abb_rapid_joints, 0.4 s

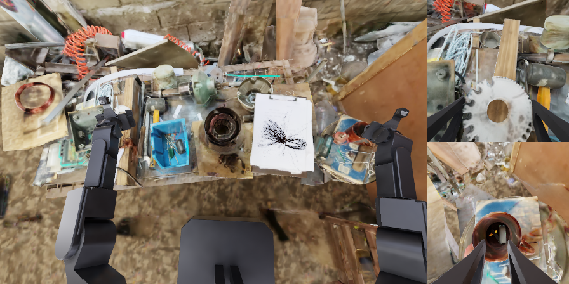R joints -56 34 37 -37 -51 -17 48, 643 -516 152, 53 -26 -80, -44 -90 0, 27. L joints 56 -38 -50 38 61 5 -32, 666 491 148, 71 16 -68, 21 -98 -1, 81. Camera 374 99 885, 25 1 -97, 4 -100 0
T_ROB_R: MoveAbsJ [-55.9,34.5,37.0,-36.8,-50.7,-17.0,47.9], vmax, fine, tool0;
T_ROB_R: g_MoveTo 26.5;
T_ROB_L: MoveAbsJ [55.8,-38.0,-49.9,37.7,61.0,4.8,-32.3], vmax, fine, tool0;
T_ROB_L: g_MoveTo 81.0;

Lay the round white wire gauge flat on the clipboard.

T_ROB_R: MoveAbsJ [-53.2,37.0,36.2,-45.3,-51.1,-21.2,51.4], vmax, fine, tool0;
T_ROB_R: g_MoveTo 27.3;
T_ROB_L: MoveAbsJ [53.4,-40.9,-49.5,48.8,61.5,9.3,-35.2], vmax, fine, tool0;
T_ROB_L: g_MoveTo 40.6;
